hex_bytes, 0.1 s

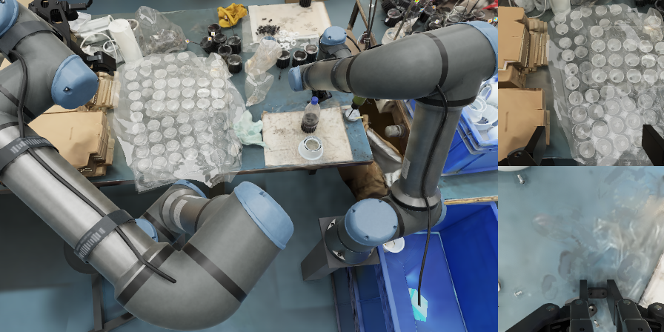R 265 948 798, 1 100 0, 47 0 -89, 20. L -389 531 534, -4 87 49, 100 0 10, 88. Camera 961, -1 89 46, 100 1 0

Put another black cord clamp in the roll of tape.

7FF7FE7AD800800800C89800800800800800800000
